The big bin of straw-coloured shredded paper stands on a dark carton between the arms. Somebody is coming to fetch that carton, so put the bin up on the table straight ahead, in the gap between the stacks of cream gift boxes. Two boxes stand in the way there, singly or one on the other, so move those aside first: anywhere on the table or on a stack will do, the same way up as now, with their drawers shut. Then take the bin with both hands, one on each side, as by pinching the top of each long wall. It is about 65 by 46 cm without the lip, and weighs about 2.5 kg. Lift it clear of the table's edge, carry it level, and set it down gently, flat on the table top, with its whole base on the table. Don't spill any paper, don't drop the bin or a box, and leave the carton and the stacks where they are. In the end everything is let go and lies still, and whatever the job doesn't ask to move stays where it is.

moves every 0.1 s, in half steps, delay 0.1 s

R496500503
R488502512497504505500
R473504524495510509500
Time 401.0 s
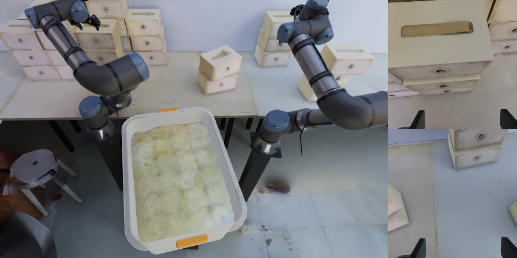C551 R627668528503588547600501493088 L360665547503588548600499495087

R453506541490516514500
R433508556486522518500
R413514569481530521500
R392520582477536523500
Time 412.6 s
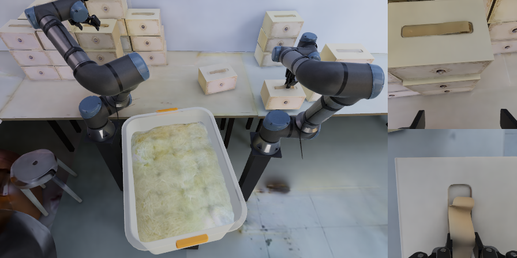C551 R646732516500600500504500400027 L360665547503588548600499495087

R500512500
R500512500
R500510500
R500510502
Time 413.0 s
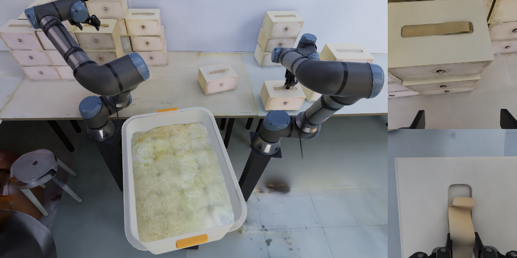C551 R646733516500600500504500400027 L360665547503588548600499495087

R500510502
R500510502
R500510500
R500508500
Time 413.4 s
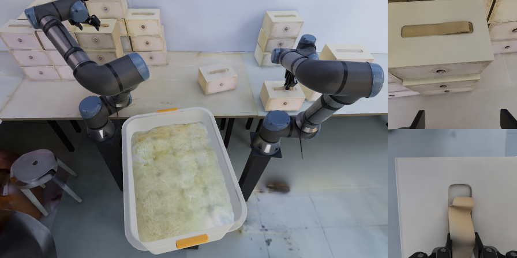C551 R646734516500600500504500400027 L360665547503588548600499495087

R500508500
R500508500
R500510500
R500508500
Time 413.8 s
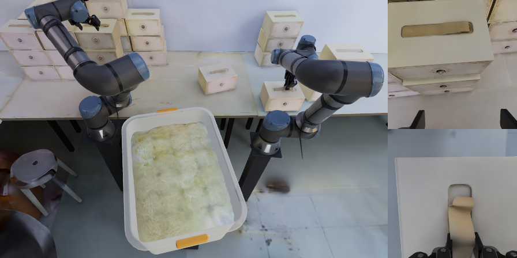C551 R646735516500600500504500400027 L360665547503588548600499495087

R500506500
R500504500
hold
hold
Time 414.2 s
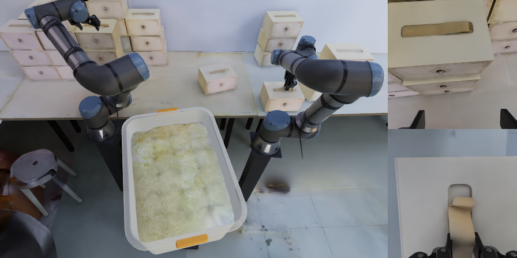C551 R646736516500600500504500400027 L360665547503588548600499495087

R500500500500500500540
R500500500500500500540
R500498500500500500540
R500498500500500500540
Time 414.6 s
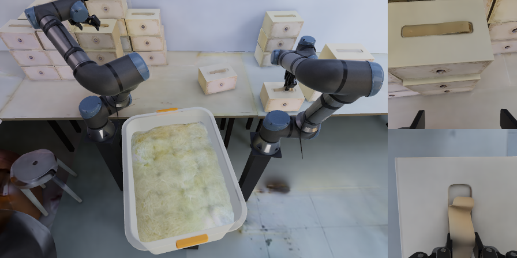C551 R646736516500600500504500400027 L360665547503588548600499495087

R500488500500500500540
R500478500500500500540
R500468500500500500528
R500460502500500500520
